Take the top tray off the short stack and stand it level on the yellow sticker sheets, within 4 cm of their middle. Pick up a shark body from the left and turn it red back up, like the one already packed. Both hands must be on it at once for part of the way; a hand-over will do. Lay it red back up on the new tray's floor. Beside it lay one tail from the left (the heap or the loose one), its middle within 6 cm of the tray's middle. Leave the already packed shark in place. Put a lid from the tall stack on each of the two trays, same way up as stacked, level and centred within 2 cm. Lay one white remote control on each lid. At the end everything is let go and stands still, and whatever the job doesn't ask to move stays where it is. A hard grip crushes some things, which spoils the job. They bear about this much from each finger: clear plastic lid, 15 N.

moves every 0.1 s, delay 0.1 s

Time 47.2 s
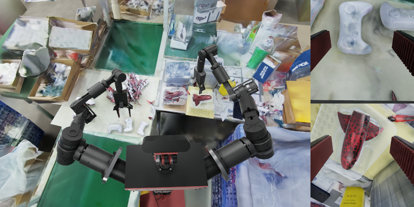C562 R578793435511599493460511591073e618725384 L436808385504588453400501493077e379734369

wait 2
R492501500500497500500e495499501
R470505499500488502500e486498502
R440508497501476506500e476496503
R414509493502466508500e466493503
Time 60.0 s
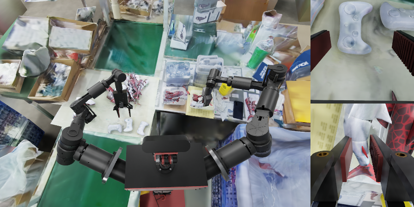C562 R593814415512598514481489598022e652693379 L436808385504588453400501493077e379734369

R501504500
R500503500
R500503500
R500503500
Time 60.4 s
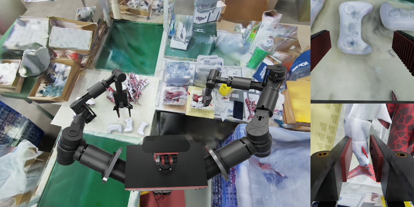C562 R593815415512598514481489598022e651694380 L436808385504588453400501493077e379734369

R500503500
R500503500
R500503499
R501502499
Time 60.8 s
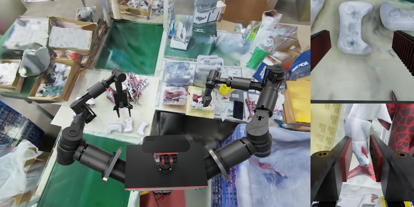C562 R593816415512598514481489598022e651695380 L436808385504588453400501493077e379734369

R501502500
R500503500
R500503500
R500503500
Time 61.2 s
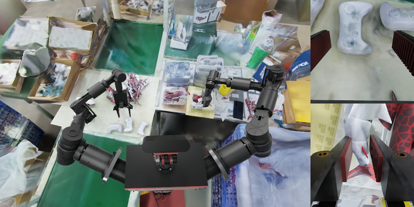C562 R593817415512598514481489598022e651695380 L436808385504588453400501493077e379734369

R500502500
hold
hold
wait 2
R500500500500500500514
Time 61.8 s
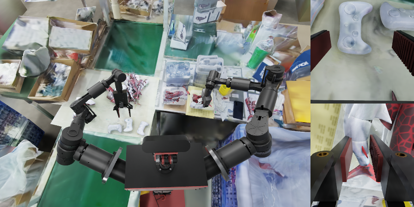C562 R593818415513598514481489598022e651695380 L436808385504588453400501493077e379734369

R501500500500500500514
R500500500500500500512
hold
hold
